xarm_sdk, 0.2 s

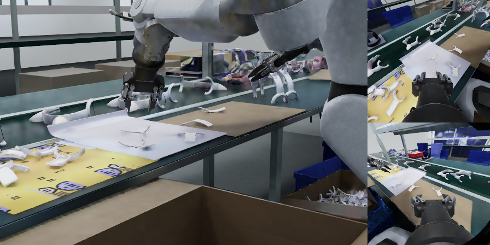R 295 -330 120, 79 21 -57, 26 -97 1, 90. L 489 118 91, 35 -55 -76, -89 -46 -8, 45. Camera 38 1253 323, 28 -94 -21, -96 -29 0
right.set_servo_cartesian([295.4, -329.7, 119.7, 179.2, -55.0, 15.7])
right.set_gripper_position(850)
left.set_servo_cartesian([489.2, 117.6, 91.1, -173.9, -40.2, -66.7])
left.set_gripper_position(428)

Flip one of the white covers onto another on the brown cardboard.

left.set_servo_cartesian([501.6, 91.2, 84.5, -174.3, -38.4, -71.6])
left.set_gripper_position(426)
